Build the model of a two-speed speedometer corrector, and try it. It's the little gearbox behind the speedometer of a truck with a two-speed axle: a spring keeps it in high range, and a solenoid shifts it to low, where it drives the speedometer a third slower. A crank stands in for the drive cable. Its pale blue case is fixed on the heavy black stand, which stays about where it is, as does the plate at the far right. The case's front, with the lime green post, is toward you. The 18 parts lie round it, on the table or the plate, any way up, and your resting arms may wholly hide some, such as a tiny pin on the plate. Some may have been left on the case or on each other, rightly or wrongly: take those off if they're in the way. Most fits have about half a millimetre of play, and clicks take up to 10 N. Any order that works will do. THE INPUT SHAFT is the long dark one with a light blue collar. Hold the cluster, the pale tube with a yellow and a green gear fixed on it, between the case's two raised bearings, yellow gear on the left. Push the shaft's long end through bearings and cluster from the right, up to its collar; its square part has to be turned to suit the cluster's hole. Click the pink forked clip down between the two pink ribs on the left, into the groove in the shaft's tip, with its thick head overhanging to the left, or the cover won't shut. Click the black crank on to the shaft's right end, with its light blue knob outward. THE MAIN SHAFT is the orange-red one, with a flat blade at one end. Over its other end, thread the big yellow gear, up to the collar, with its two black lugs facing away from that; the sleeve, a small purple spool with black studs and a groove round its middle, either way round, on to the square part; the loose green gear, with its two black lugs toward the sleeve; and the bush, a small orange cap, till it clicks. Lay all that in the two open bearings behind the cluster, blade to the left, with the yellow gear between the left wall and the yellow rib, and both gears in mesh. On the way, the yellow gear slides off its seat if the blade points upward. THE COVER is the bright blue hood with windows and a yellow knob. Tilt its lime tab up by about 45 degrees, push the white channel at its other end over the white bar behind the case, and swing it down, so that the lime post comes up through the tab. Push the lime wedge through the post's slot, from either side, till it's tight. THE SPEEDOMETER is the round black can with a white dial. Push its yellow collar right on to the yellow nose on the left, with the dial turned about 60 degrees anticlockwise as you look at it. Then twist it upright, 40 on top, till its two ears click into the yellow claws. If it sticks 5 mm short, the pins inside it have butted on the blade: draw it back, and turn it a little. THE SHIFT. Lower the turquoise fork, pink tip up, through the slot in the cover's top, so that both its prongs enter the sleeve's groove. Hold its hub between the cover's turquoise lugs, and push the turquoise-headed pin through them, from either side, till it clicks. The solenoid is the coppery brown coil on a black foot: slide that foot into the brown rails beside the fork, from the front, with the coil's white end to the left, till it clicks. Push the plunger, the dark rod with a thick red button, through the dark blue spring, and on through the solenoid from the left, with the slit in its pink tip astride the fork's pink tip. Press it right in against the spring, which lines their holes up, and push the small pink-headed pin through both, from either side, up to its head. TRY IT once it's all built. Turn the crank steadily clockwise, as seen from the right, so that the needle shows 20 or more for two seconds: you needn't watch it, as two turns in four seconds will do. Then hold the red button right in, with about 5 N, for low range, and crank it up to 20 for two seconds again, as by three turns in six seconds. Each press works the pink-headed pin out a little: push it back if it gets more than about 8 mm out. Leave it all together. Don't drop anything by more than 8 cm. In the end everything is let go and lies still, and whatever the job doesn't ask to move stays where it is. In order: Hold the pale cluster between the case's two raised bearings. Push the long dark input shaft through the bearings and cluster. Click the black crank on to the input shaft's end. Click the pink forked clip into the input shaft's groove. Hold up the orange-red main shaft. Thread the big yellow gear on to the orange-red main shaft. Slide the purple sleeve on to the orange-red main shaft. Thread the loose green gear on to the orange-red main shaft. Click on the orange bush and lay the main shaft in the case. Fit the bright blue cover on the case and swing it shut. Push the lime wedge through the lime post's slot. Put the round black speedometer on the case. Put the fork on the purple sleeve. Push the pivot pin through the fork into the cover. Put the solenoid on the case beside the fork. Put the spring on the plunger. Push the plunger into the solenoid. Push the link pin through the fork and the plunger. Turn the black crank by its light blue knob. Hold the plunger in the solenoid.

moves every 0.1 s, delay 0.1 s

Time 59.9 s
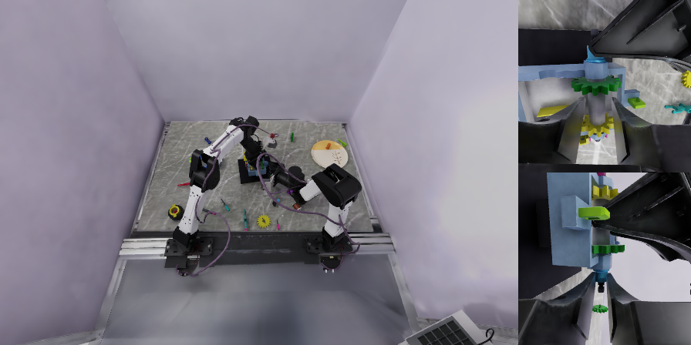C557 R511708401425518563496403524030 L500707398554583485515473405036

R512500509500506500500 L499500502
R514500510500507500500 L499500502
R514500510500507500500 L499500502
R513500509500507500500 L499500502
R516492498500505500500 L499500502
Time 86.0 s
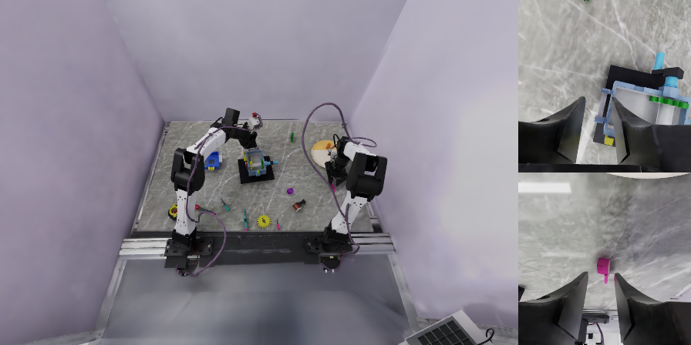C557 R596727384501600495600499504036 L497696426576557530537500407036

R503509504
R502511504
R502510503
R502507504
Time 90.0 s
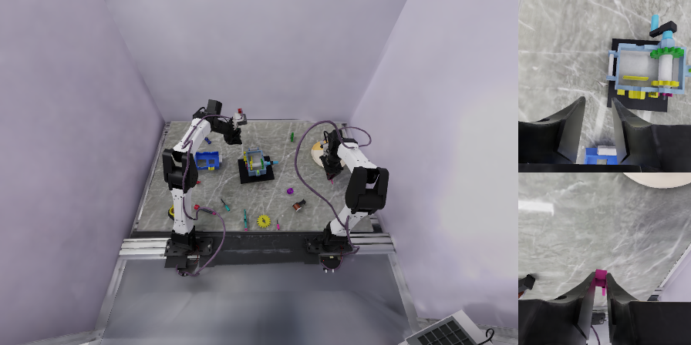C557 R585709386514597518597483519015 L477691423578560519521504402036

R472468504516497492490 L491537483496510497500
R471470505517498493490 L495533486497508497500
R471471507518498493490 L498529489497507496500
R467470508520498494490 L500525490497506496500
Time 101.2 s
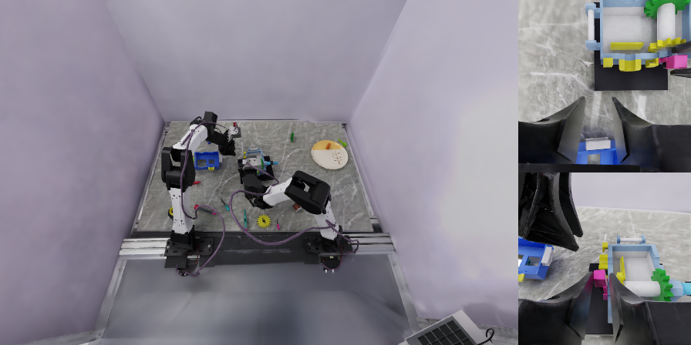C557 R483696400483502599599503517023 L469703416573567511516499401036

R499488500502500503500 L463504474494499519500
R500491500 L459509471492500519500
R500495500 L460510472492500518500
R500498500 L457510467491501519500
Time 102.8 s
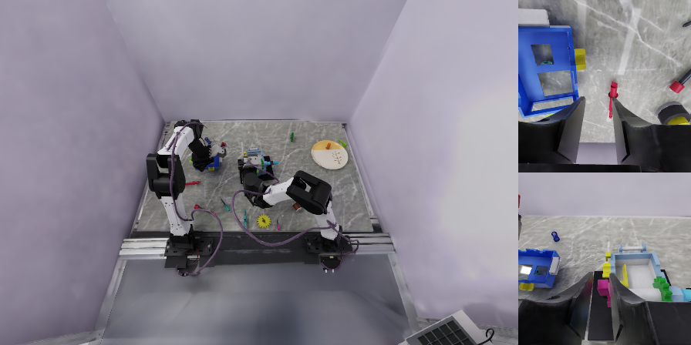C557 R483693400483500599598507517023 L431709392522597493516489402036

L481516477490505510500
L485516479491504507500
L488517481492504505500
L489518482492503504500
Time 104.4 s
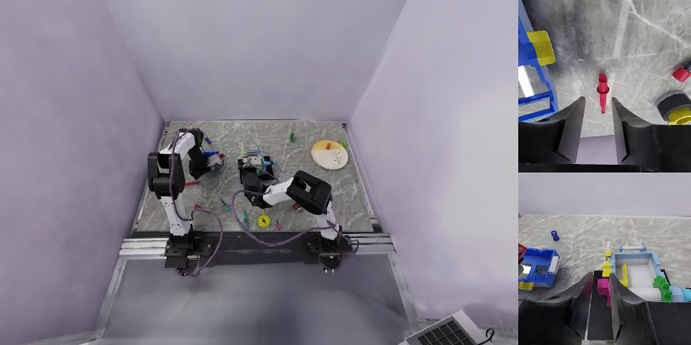C557 R483693400483500599598506517023 L425716387511598486513484402036

L499504494496500500500
L500504495496500500500
L501504496497500500500
L501503498
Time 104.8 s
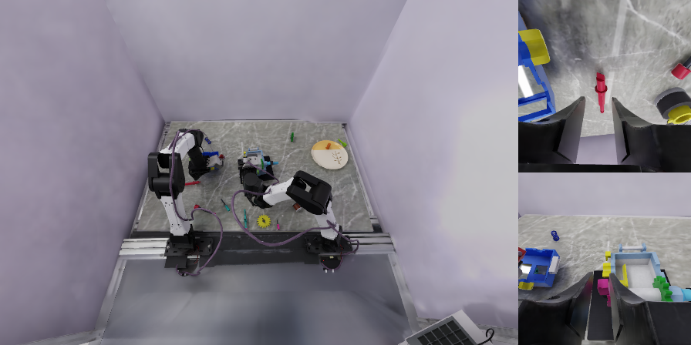C557 R483693400483500599598506517023 L425717385511598482512481403036

hold
hold
hold
L500502499509499501500
L500505498517498502500
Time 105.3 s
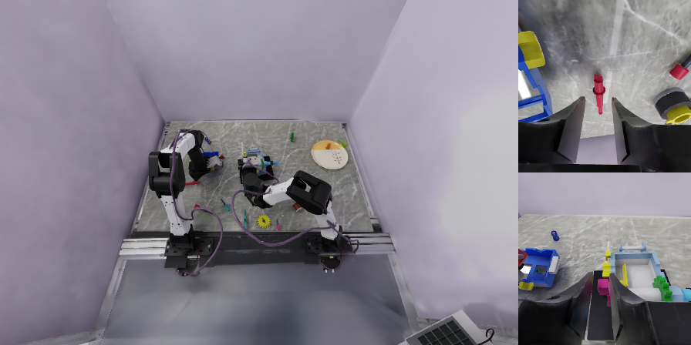C557 R483693400483500599598506517023 L425718385511598482512480403036

L498506498525497503500
L497497510534496504500
L498496523531496503500
L498501528524496502500
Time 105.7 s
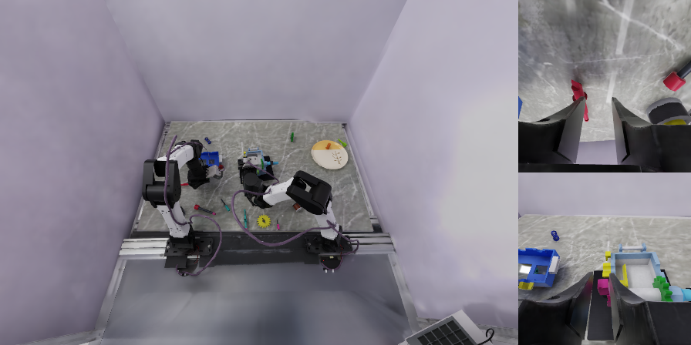C557 R483693400483500599598506517023 L423722376507600496514495401036

L500502529516497501500
L499506522511497500500
L499507517508497500500
L499510512506498500500
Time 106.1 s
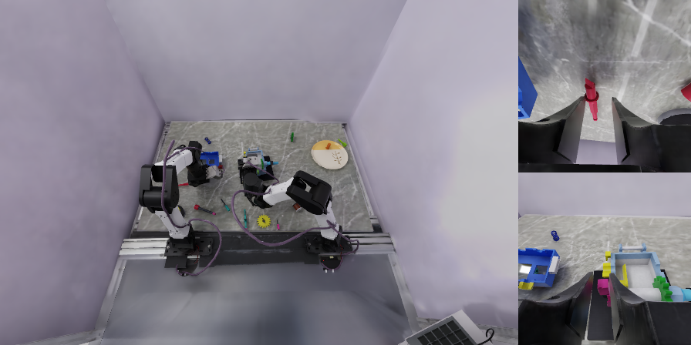C557 R483693400483500599598506517023 L423724381507600505514504401036

L499511511505498500500
L499509510505498500500
L499508511505498500500
L498508511505498500500
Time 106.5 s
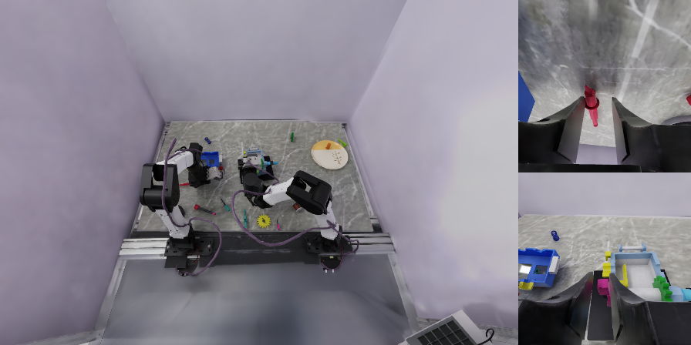C557 R483693400483500599598506517023 L423727381507600505514504401036

L498507510505498500500
L498505509505498500500
L498502509505498500500
L499500510505498500500
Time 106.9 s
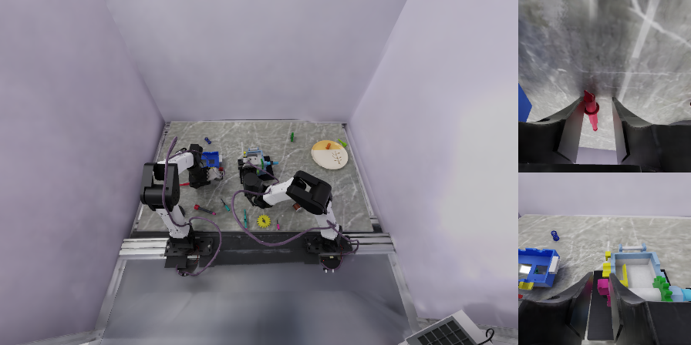C557 R483693400483500599598506517023 L423729381507600505515504401036

L499499510505498500500
L499499509504498500500
L499500508504498500500
L499500505503499500500
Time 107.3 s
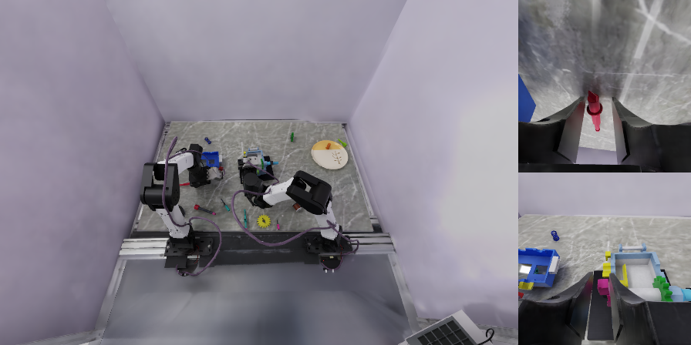C557 R483693400483500599598506517023 L423729383506599508515507401036

L500500503
hold
hold
hold
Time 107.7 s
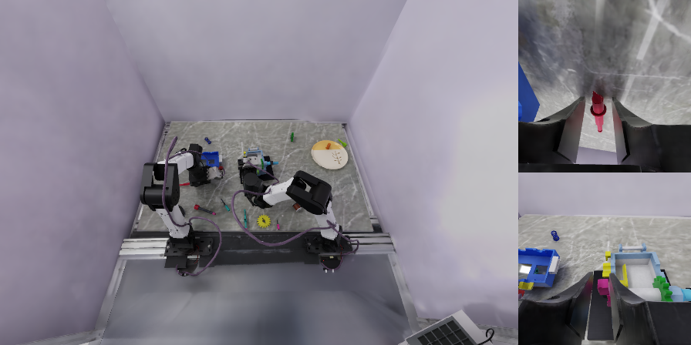C557 R483693400483500599598506517023 L422729383506599510516509402036

L500499500500500500464
L500499500500500500464
L500499500500500500475
L500499500500500500487
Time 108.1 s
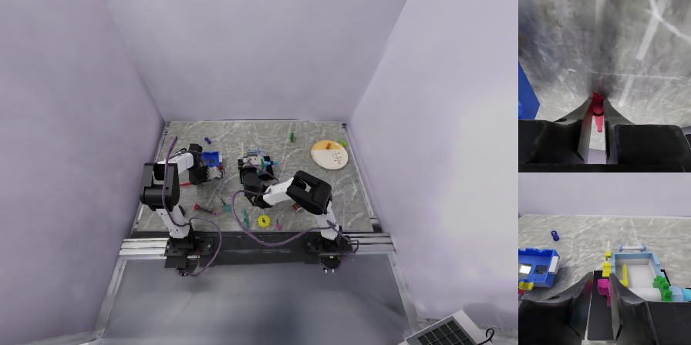C557 R483693400483500599598506517023 L422729383506599510516509402013

L500499500500500500487
L500499499500500500487
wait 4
R502492492 L500486499
R503483483 L500473499
R506479470496495498500 L503466499496495497490
R509478462492492497500 L505461502494489495490
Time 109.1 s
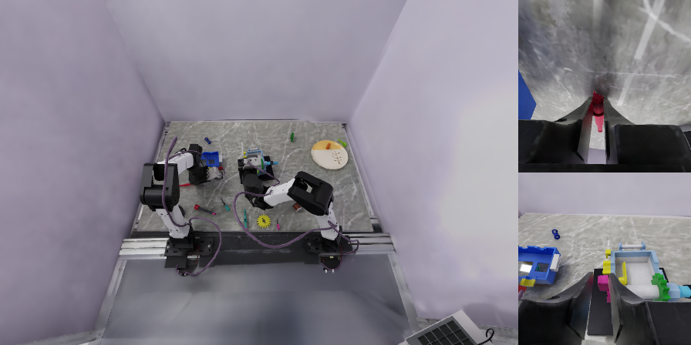C557 R483690396481500598598506519023 L422727382506600507517506402013

R509487472492493496500 L505468505496490495490
R509499471489491494500 L508477497492487493490
R508514468485489491500 L511485489487484491490
R506523471485489489500 L511488492488486492490
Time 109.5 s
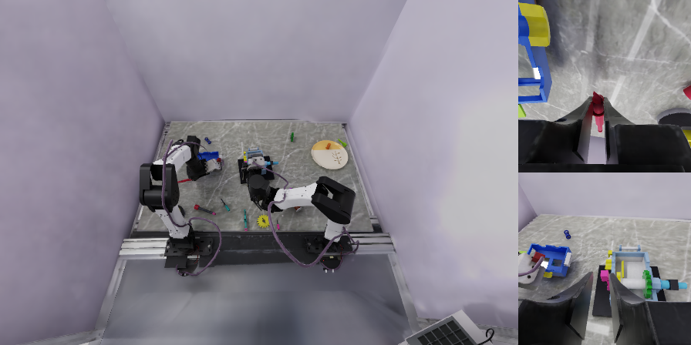C557 R487682386474507596597505525023 L423718383509600504528502404013

R507519466484489491540 L513488494488485492490
R508519464482489491540 L515489491487483492490
R509523468484491491540 L514490492488486492490
R511525464482490490526 L515488493488484492490
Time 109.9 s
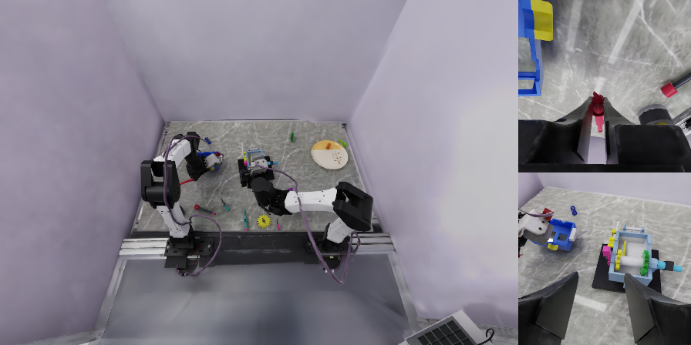C557 R489683376464520591593503536065 L425715383513599497542492409013

R514529462481491490522 L517488492487483492490
R513530467482493490512 L515489493488485493490
R514530464481493489500 L517488492488483492490
R516531462480494489500 L518488490487482492490
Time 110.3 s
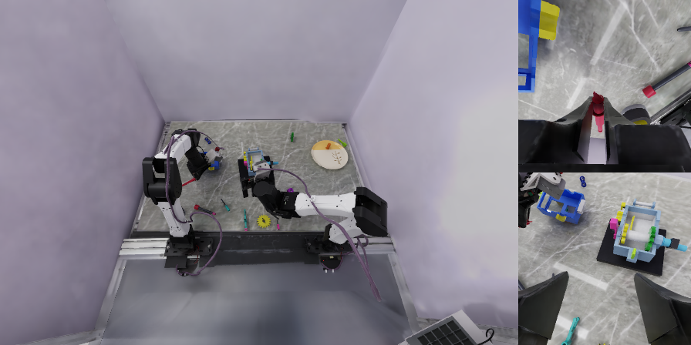C557 R493686366459535584590503543086 L428712381518598491553482417013

R514528468482495490500 L517488491488484493490
R515526466481496491500 L519488492487483493490
R515526465479497490500 L521487490486481493490
R512522471483498492500 L519489492488484494490
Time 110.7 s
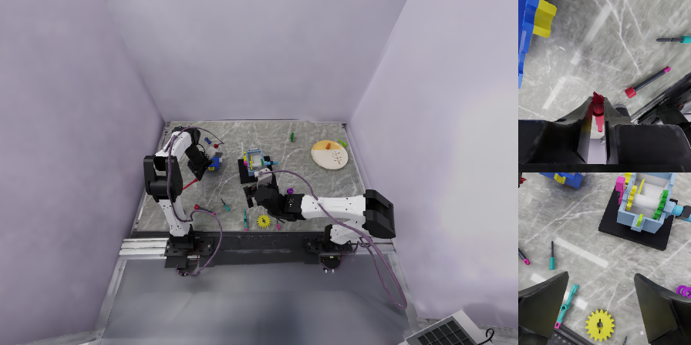C557 R498694356458552575588501548086 L432709380524596485565473429013

R511521468481499491500 L521488491487483494490
R513522467480500491500 L523487490486481494490
R510517474484500493500 L520489492488484494490
R510521474482501492500 L523488491487483494490
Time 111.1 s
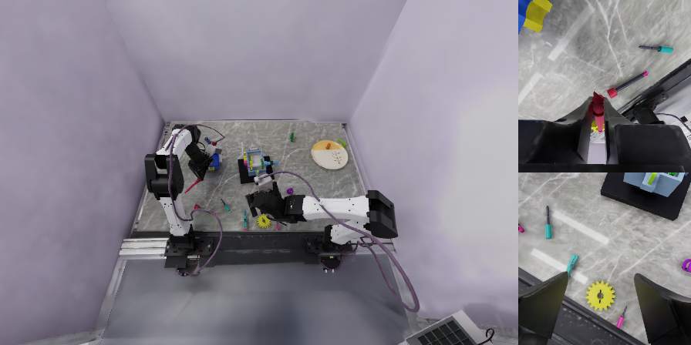C557 R501700346461567564586502551086 L435707378529594481575465443013

R512527473480502490500 L526487490486481494490
R511532471478503487500 L529485490484478494490
R511537471477504485500 L532485490483477494490
R509540478480505486500 L533485489483476494490
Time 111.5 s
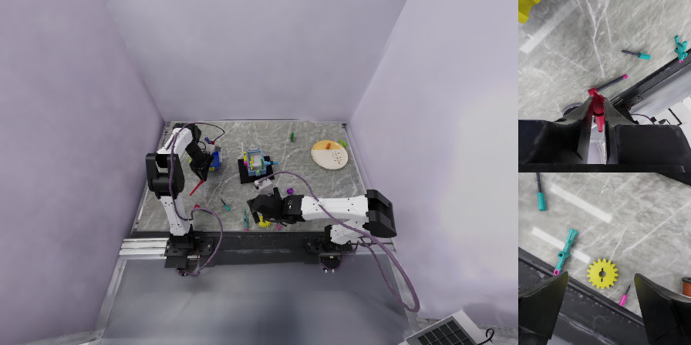C557 R504708339468580552587502550086 L440704376535591477583459462013

R507539485484505489500 L534485488482475494490
R504526492490504493500 L534484488482475494490
R502516496494503496500 L534484488482474494490
R502509498497503497500 L534485487482474494490
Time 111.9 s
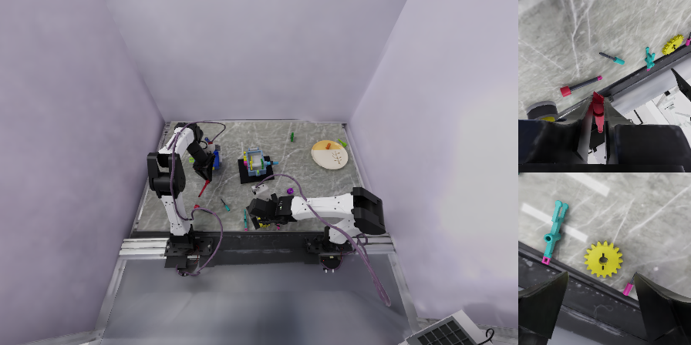C557 R506715335475587542587501549086 L447702374543587475588453487013

R502508500498503497500 L534485486481474494490
R503508501498503497500 L534486484481475494490
R503508501498503497500 L534484486483475494490
R502507501498502497500 L534482487484475494490
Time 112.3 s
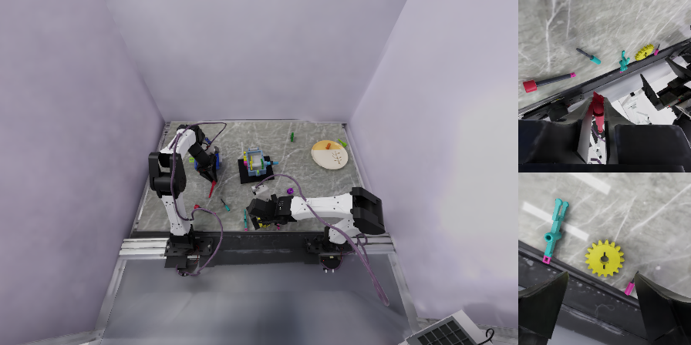C557 R506716335476588542588501548086 L454701370550581470587453517013

R502504501499502498500 L534480490486474494490
R502501501 L533479492487474494490
R500498501 L533480492487474493490
R500498501 L531482493486474493490
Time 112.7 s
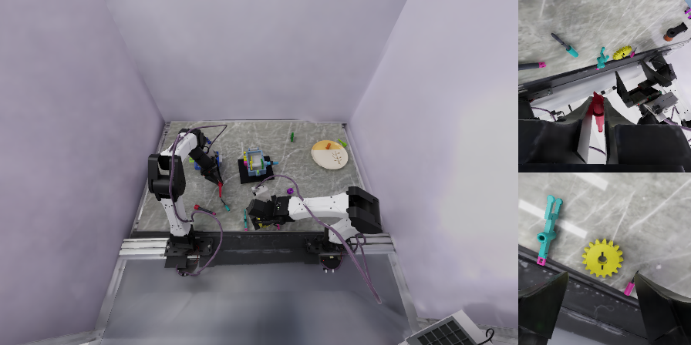C557 R507718335479589541589500546086 L461698367558577473579456543013

R499498501 L529483495487476492490
R499497501 L524484498490481493490
R498497501 L522484499492483492490
R498497501 L520485499493485492490
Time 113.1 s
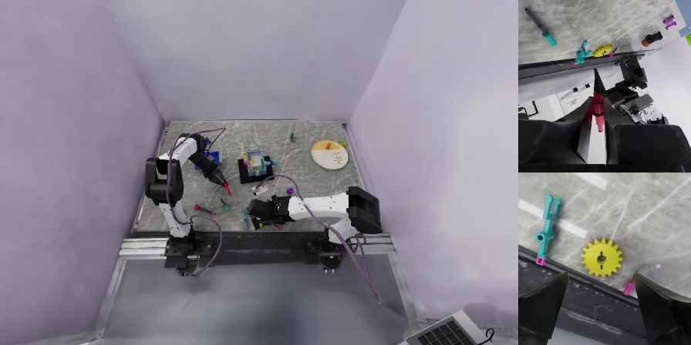C557 R507718335479589541589500546086 L466697366564573476567461563013

R498498501 L520485497492485492490
L517485499494488493490
L517485499494488492490
L517485499493487491490
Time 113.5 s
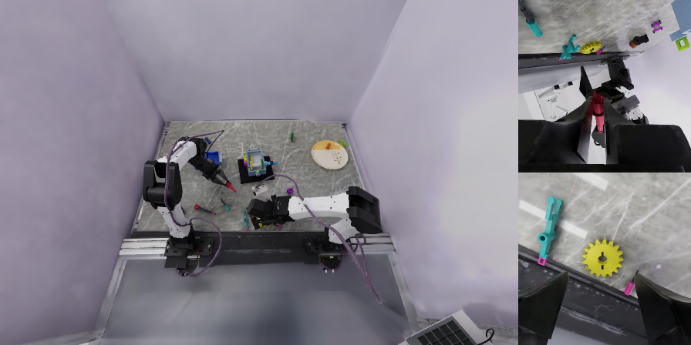C557 R506717335479589541589500546086 L469696366568570480558465574013

L516485497493487491490
L514485499495490492490
L512486501498494493490
L510487501500497493490
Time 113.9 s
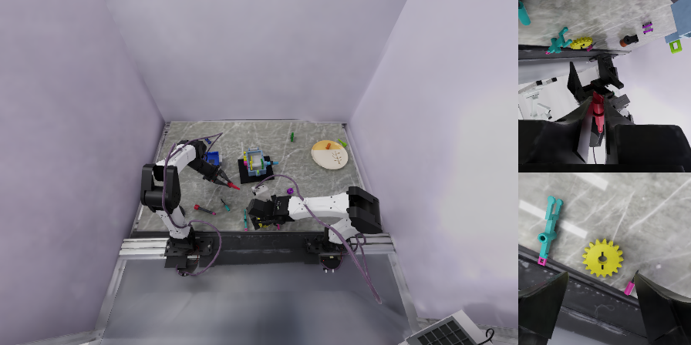C557 R506717335479589541589500546086 L471695365572567483549468581013

L509489500501499494490
L508489498501500494490
L508489498501501494490
L507490498501501495490
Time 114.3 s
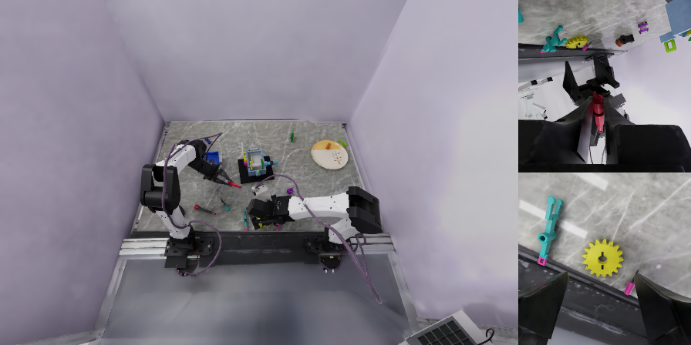C557 R506717335479589541589500546086 L472693365574565484547467582013

L504493498501500496490
L502496499
hold
hold
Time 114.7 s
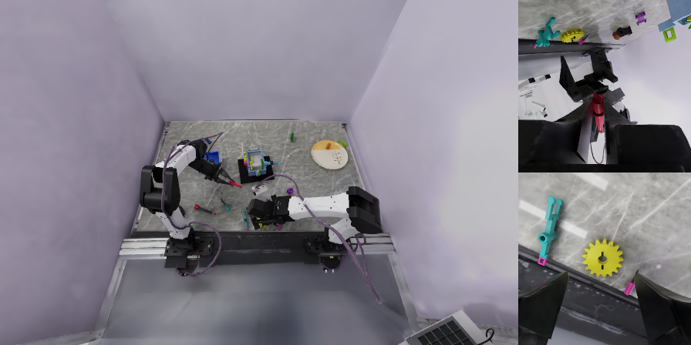C557 R506717335479589541589500546086 L473691365576563485546465582013

L499502501
L499502501
L499502501
L499502501
L499502501
L499502501
L499502501
L499502500
L499502500
L499502500
L499502500
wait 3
R500509502
R500516504501500500500
R500522505502500499500
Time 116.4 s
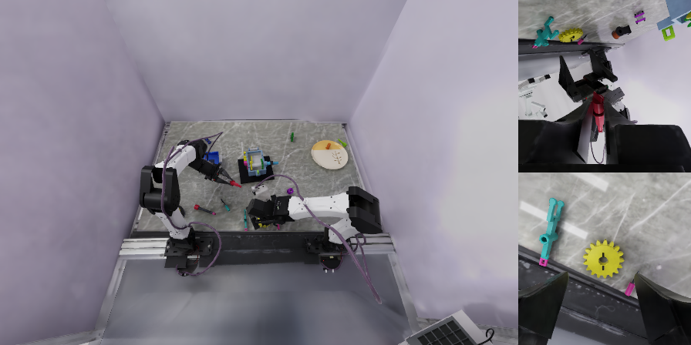C557 R505718335477588542589501546086 L473691365576563485546464581013

R502522504
R502520504
R501517503
R502516503
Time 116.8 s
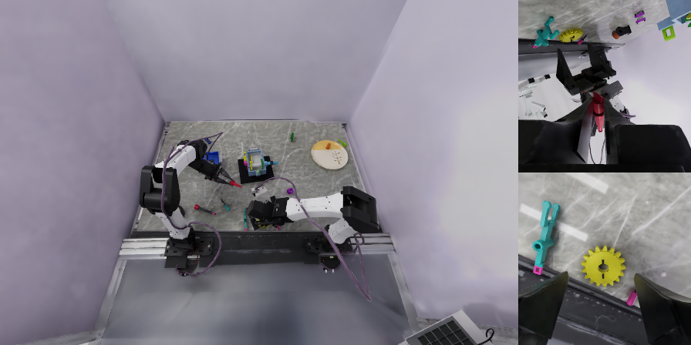C557 R505722336477587543589501545086 L473691365576563485546464581013

R503517502
R504516502
R504516501
R504516501
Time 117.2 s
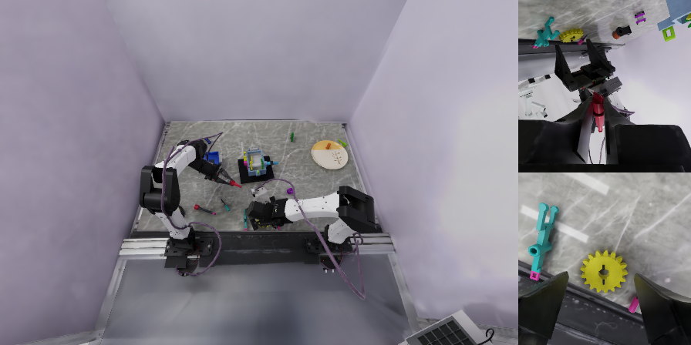C557 R505725337477587543589501545086 L473692365576563485546465581013

R504515501
R504512501
R505509501
R505508501
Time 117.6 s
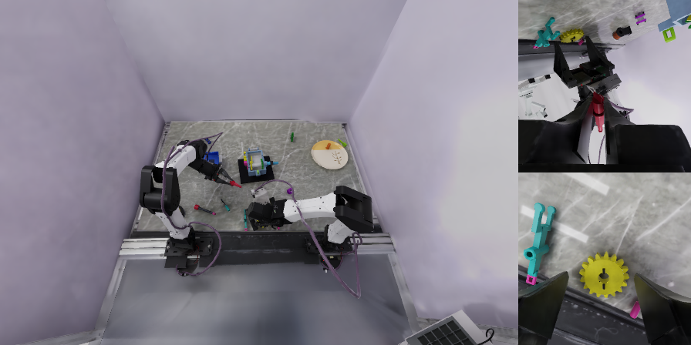C557 R504727337477587543589501545086 L473692365576563485546465582013

R506508500
R506508500500500497500
R506507500499500497500
R504505500
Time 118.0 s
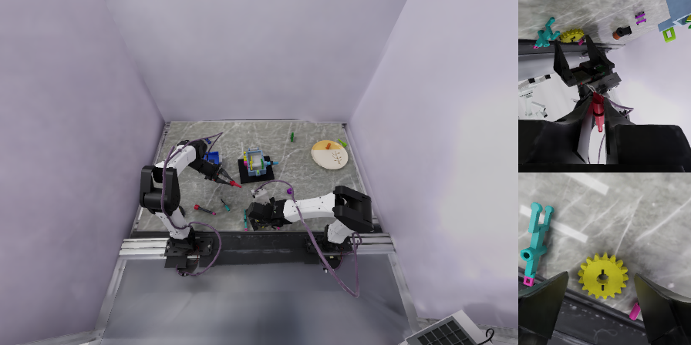C557 R505728337478588543589500545086 L473692365576563485546465582013

R502502500
hold
hold
hold
R500500499500500500460
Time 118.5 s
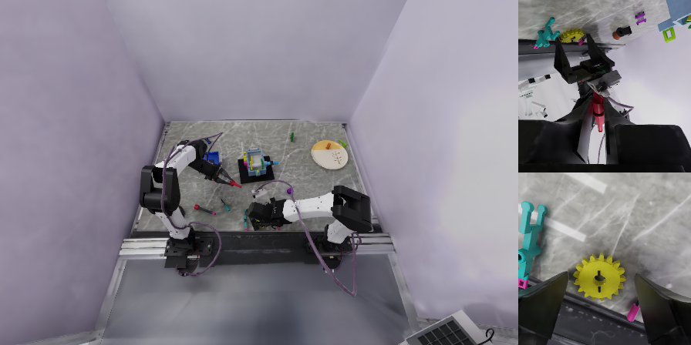C557 R506729337479588543589499545082 L473692365576563485546465582013

R500500499500500500460
R500500499500500500460
R500500499500500500460
R500500499500500500460
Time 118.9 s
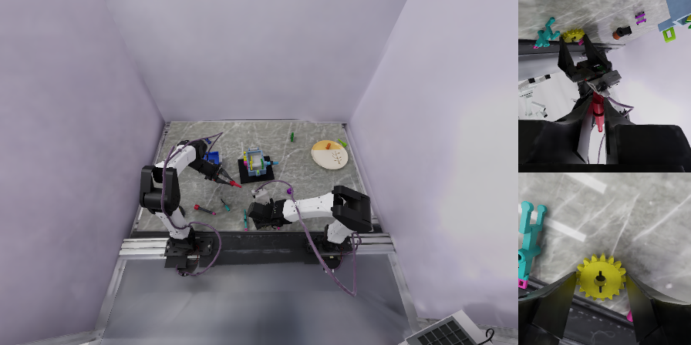C557 R506729337479588543589499545065 L473692365576563485546465582013

R500500499500500500460
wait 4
R501487500
R501475500
R498460500503495502490
R493446502506491505490
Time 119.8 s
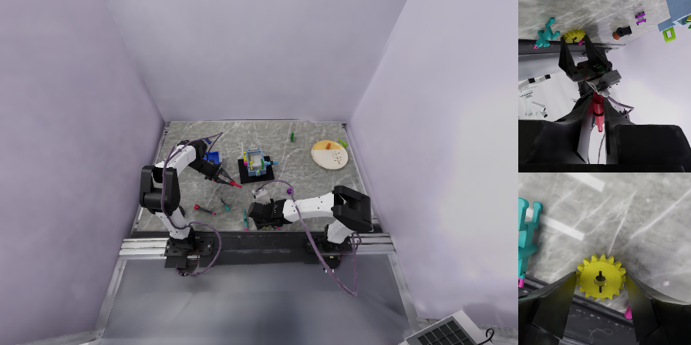C557 R508727337482589543589497545065 L473692365576563485546465582013

R489447503507489508490
R488446503509487508490
R489448502511485507490
R489452502511485505490
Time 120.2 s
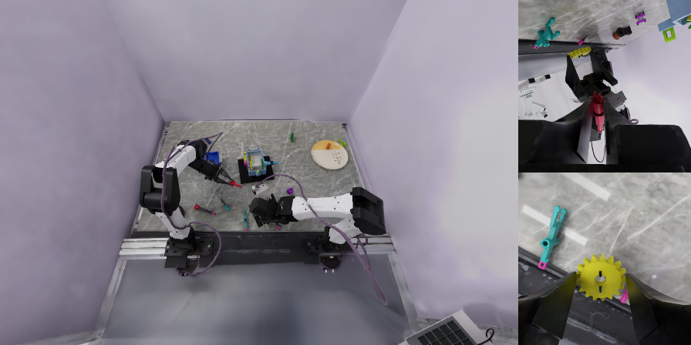C557 R506714337471584545584500554065 L473692365576563485546465582013

R486446503512485507490
R484442504514485508490
R486446504513486508490
R485443504515486508490
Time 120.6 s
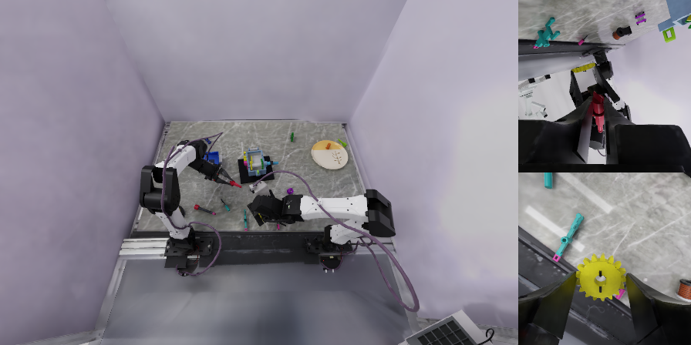C557 R502702337460578548576498565065 L473692365576563485546465582013

R484441505516485508490
R484447504514487508490
R482444505516487509490
R481441506518486510490
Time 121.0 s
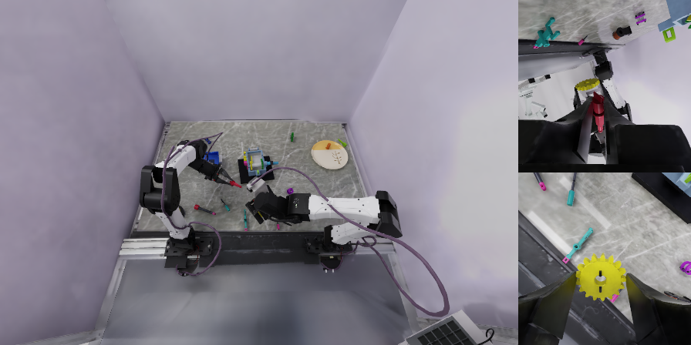C557 R500692338452571551568493573065 L473692365576563485546465582013

R481447505516489510490
R477442507518488512490
R474439509520488514490
R471439512523487515490
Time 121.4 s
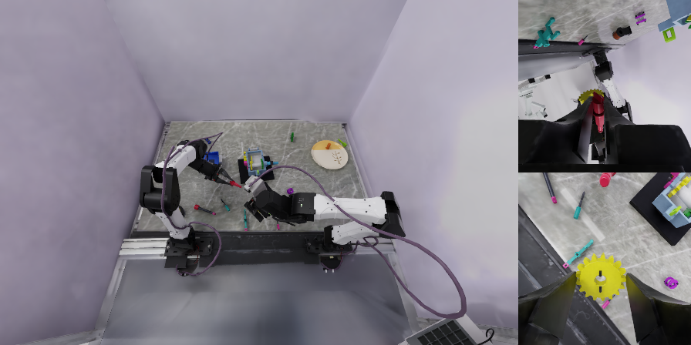C557 R496684339444563554559485579065 L473692365576563485546465582013

R469438514524487516490
R474446512520490515490
R475453513520491514490
R478460513519492513490
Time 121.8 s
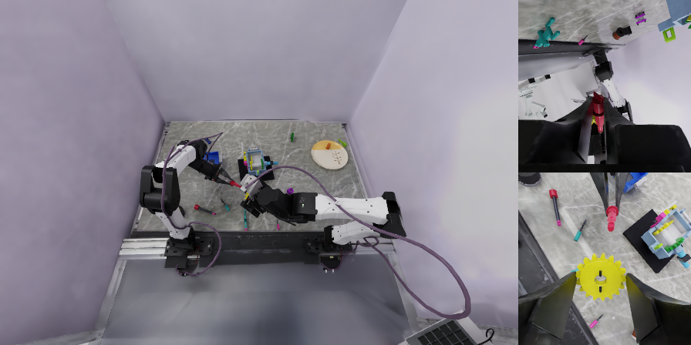C557 R490675342434549556551475582065 L473692365576563485546465582013

R479466513518493513490
R482473512515494511490
R484477512511496511490
R485479511509497510490
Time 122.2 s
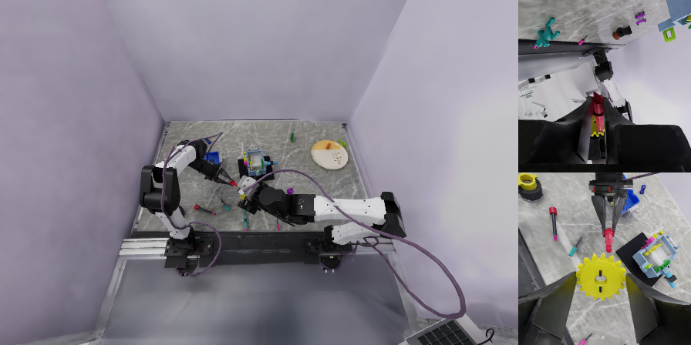C557 R486672344428538558548466581065 L473692365576563485546465582013

R486483508506497509490
R486487507505496508490
R487490506503497507490
R487491506502497507490
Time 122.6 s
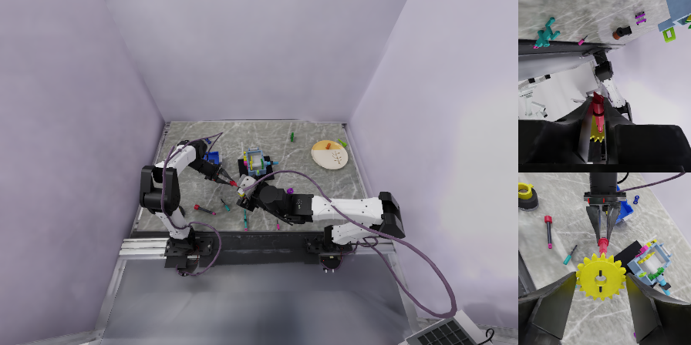C557 R485672347427534560549464580065 L473692365576563485546465582013

R488490503502497506490
R490488501502497506490
R492487500501497506490
R492487500501497506490
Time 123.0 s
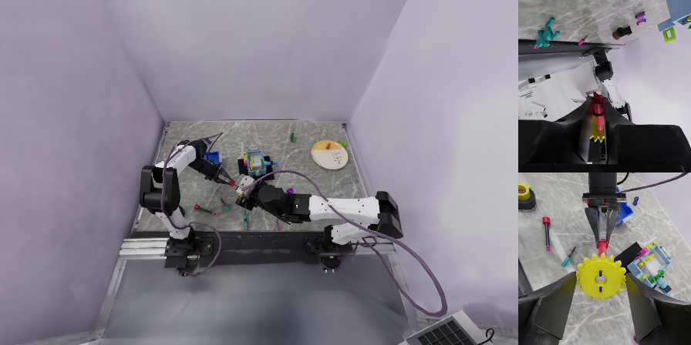C557 R484672348427534560549464580065 L473692365576563485546465582013

R492487500501497506490
R493487500501497506490
R494488500501498505490
R495491500501498504490
